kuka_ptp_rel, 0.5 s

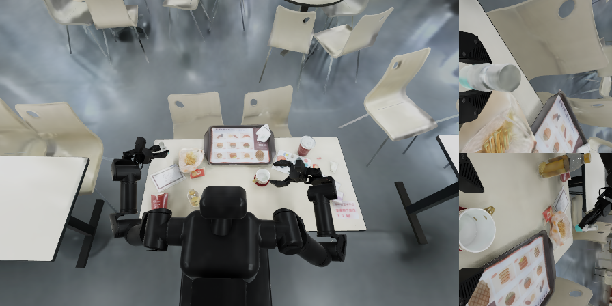R joints 16 -40 -19 -114 -17 18 80, 382 -244 114, 23 84 -50, 96 -26 0, 99. L joints -9 40 13 -98 5 43 -63, 530 364 93, 59 -51 -62, -64 -77 2, 35. Camera -172 -34 1351, 48 1 -88, 2 -100 -1

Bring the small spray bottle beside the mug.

R: GRIP(98.4)
L: PTP_REL {A1 -20.39, A2 4.43, A3 -21.32, A4 -15.26, A5 2.71, A6 11.73, A7 -16.50}
L: GRIP(0.0)
